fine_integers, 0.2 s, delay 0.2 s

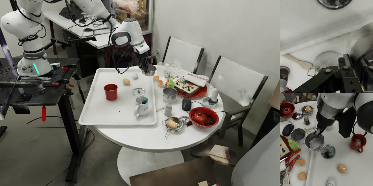R 712 -76 188, 29 3 -96, 33 93 13, 11. Camera 644 -1200 828, 2 81 -59, 100 -2 0
71199,-7643,18766,5130,28110,1138,1096

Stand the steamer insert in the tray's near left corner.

66737,-3801,19267,2128,28484,1649,11
